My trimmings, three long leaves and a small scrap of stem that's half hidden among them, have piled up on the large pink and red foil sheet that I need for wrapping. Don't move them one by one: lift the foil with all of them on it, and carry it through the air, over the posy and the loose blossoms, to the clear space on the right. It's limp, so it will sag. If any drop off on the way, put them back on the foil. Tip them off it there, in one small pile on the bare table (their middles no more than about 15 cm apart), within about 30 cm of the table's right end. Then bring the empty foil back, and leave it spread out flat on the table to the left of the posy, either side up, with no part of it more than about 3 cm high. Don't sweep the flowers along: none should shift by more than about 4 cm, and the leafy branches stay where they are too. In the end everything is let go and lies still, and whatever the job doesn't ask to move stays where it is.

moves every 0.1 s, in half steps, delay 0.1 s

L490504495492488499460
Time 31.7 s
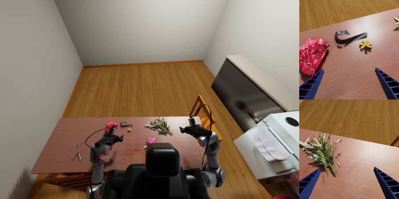C548 R587739388474560575595503531104e619738294 L434769380521560577597500474104e423753270

L483510489484476499460
L487508487484474501460
L487508487484474499460
L487508489484474499471
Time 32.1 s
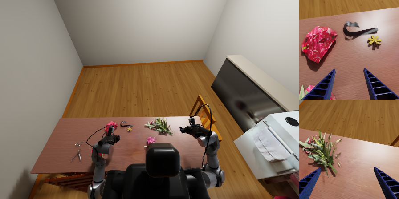C548 R587739388474560575595503531104e619738294 L429771378506569572600498495041e424754274

L485508489484474501488
L487508489484474499500
L487508489482474499500
L485510489482474499500e479480535
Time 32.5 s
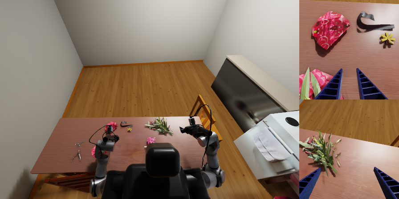C548 R587739388474560575595503531104e619738294 L424773375492578562599498516030e424753281

L483508489484474499500e471476532
L479510484482474501500
L483510487482474501500
L485508491482474501500e453452535
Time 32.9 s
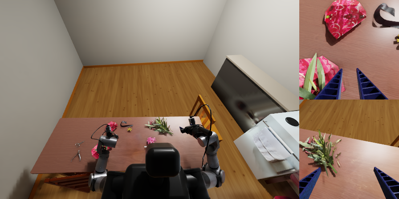C548 R587739388474560575595503531104e619738294 L421775372482585550594500534030e420749287

L485508491482472501500e419420530
L479510488480474502500
L485510489482476501500
L483508489482474501500
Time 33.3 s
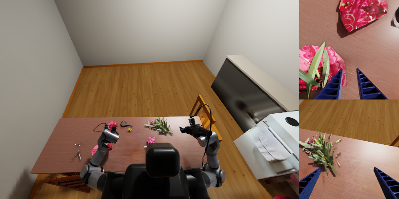C548 R587739388474560575595503531104e619738294 L417777369474591532583505555030e409735296

L483508491480472500500e475430542
L483510491482474501500e485442539
L481510490486478503500
L487516491492488501500
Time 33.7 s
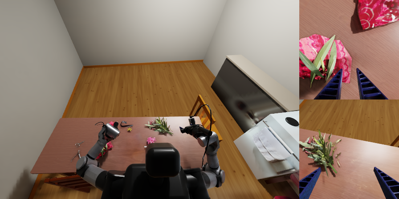C548 R587739388474560575595503531104e619738294 L414779367469594514571513569030e405724302

L492518495e488478499
L494518496e482470497
L492512497
L496512498
